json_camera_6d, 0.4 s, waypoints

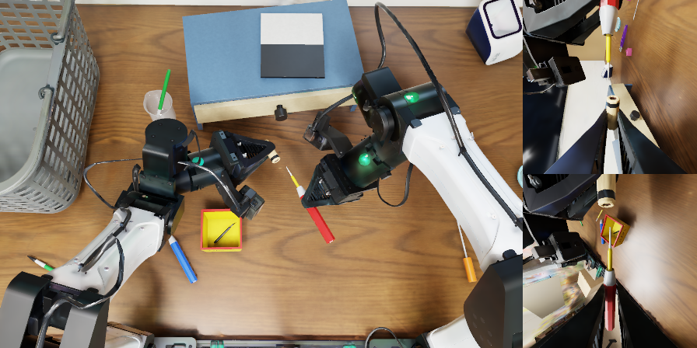R 79 43 733, -64 51 57, 61 -10 78, 14. L 6 -41 773, 87 -29 40, -23 48 85, 13. Camera 898, 0 -33 -94
{"right": {"position": [0.079, 0.043, 0.733], "rotation": [-0.457, -0.854, 0.248, 0.613, -0.100, 0.783], "gripper": 0.014}, "left": {"position": [0.006, -0.041, 0.773], "rotation": [0.432, 0.830, -0.352, -0.230, 0.479, 0.847], "gripper": 0.013}}

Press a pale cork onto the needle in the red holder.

{"right": {"position": [0.079, 0.043, 0.733], "rotation": [-0.456, -0.854, 0.249, 0.614, -0.100, 0.783], "gripper": 0.000}, "left": {"position": [0.007, -0.042, 0.766], "rotation": [0.426, 0.836, -0.345, -0.225, 0.467, 0.855], "gripper": 0.000}}
